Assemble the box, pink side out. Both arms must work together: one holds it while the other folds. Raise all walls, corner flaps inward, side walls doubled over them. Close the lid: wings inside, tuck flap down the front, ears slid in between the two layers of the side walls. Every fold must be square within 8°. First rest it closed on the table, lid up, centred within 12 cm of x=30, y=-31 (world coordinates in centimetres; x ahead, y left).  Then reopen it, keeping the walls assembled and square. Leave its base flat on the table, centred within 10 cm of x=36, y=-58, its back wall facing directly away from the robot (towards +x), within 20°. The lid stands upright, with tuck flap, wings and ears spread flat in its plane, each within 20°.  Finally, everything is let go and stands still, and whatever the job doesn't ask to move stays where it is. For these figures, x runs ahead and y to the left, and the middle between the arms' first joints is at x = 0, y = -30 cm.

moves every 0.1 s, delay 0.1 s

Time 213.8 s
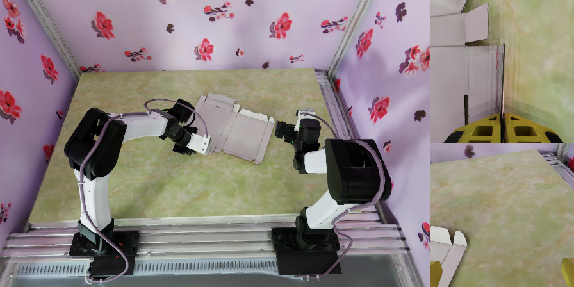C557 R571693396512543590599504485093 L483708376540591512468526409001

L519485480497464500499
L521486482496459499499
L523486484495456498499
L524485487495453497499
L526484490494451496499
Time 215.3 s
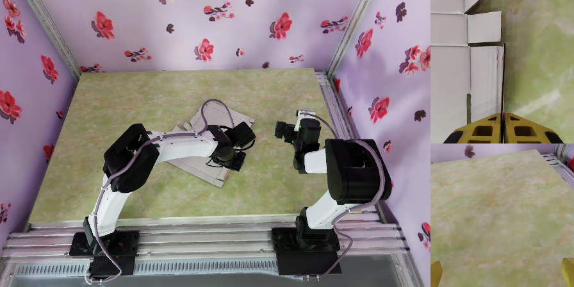C557 R571693396512543590599504485093 L516704363523594526590490458001

L501498519499466496499
L499499518500469496499
L496500516502476498499
L496501515504480499499
L495500511509486500499
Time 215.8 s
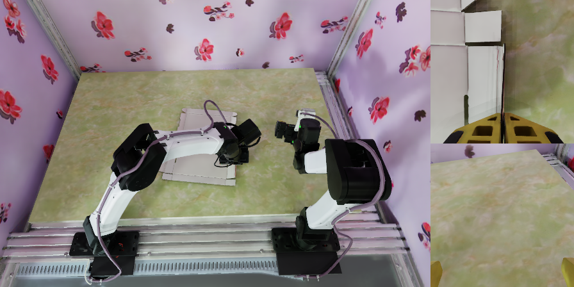C557 R571693396512543590599504485093 L518705367520593531598481494001

L496497508514491501499
L497493504521494501499
L498485502526496500499
L500474504531497498499
L500473502532498498499
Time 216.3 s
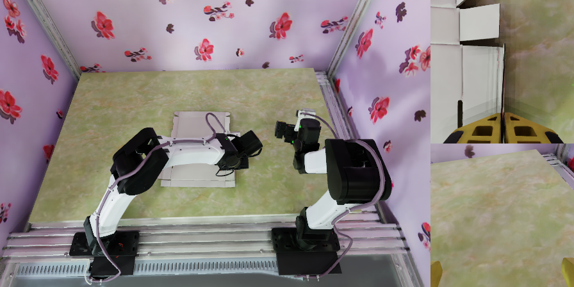C557 R571693396512543590599504485093 L516706365516588546599484497001

L500473503532497498499
L500473504531497498499
L500476505526497499499
L500479506521498498499
L500485509511498498499
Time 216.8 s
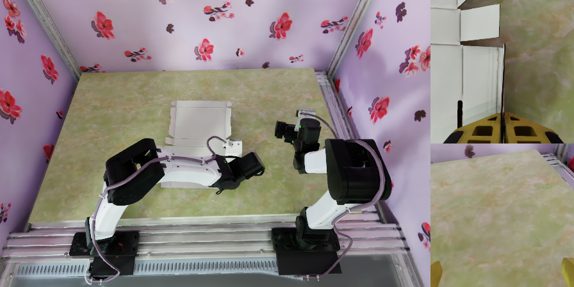C557 R571693396512543590599504485093 L517701362516569570599485492001

L499489511503498498499
L499495514491498498499
L500500516482498498499
L500504518474498499499
L499511517469499500499
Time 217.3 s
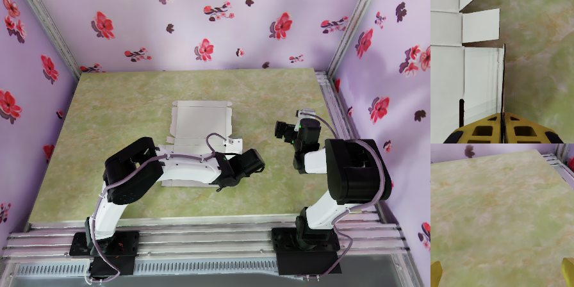C557 R571693396512543590599504485093 L518700366518575564598481495001

L496518508468500502499
L494521501470501503499
L493516496477502504499
L494511494484502503499
L495506494490501503499
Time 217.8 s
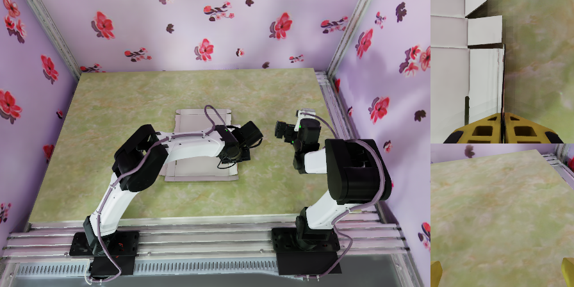C557 R571693396512543590599504485093 L518704370518590540598480501001

L496504497494501502499
L497502501497500502499
L497501503
L497501504
L498500504
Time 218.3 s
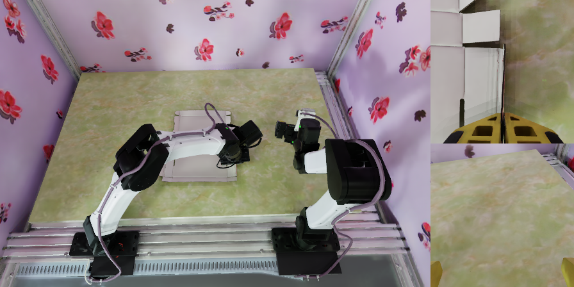C557 R571693396512543590599504485093 L518705369517592534598481501001

L498500503
L499500502
hold
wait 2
L500500501500501500514
L500499501500501500507
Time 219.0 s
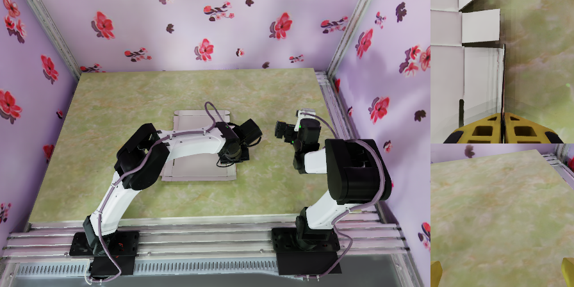C557 R571693396512543590599504485093 L517706369517593534598482502002

hold
hold
hold
hold
hold
